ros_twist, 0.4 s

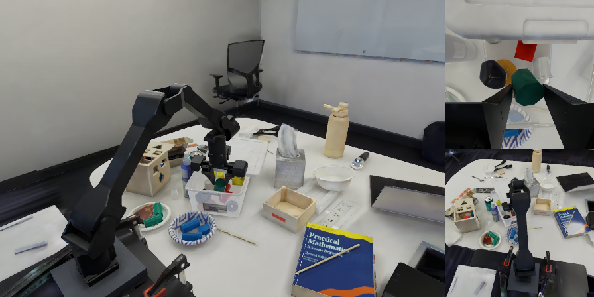R 463 114 116, 11 7 -99, 48 -88 -1, 37. Camera -104 -474 646, 63 64 -44, 70 -72 -3

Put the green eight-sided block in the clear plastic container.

twist: {linear: {x: -0.002, y: -0.003, z: -0.098}, angular: {x: 0.00, y: 0.00, z: 0.00}}
gripper: {position: 0.025}
